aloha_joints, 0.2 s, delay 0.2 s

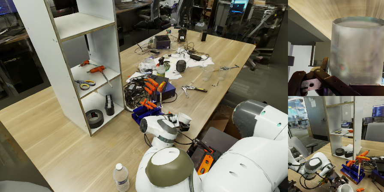R joints 78 88 -51 -135 40 144 94, 357 -208 80, -23 -84 -48, 97 -23 -7, 76. Camera 99 461 855, 50 -58 -65, -75 -66 0
[1.358, 1.543, -0.887, -2.364, 0.706, 2.518, 1.642, 0.94]

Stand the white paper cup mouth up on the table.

[1.393, 1.690, -0.910, -2.164, 0.449, 2.252, 1.972, 0.94]
